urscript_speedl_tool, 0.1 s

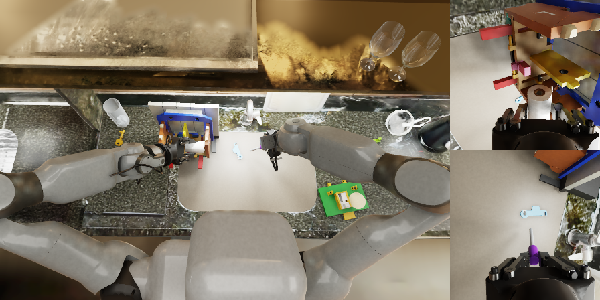R 162 1072 393, -14 96 24, -25 -27 93, 17. L -91 1023 372, 52 75 41, 4 -50 86, 39. Camera 1217, 1 94 33, 100 -1 0

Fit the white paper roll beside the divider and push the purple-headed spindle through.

speedl(in_tool([0.031, -0.001, 0.021, 0.07, 0.20, 0.25]), a=5) # right
rq_move(250) # right
speedl(in_tool([0.000, 0.000, 0.000, 0.00, 0.00, 0.00]), a=5) # left
rq_move(190) # left
